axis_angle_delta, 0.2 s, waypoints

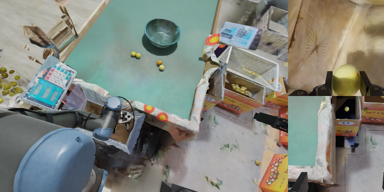R 377 -367 826, 49 1 -87, -3 -100 -2, 87. L 274 191 331, -19 4 -98, -94 -31 17, 33. Camera 146 36 1240, 40 3 -91, 28 -95 9

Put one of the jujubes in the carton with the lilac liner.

right gripper: 8.7
left position: -0.2 -0.1 0.6; rotation: 0.65 0.22 0.73 0.1; gripper: 5.8
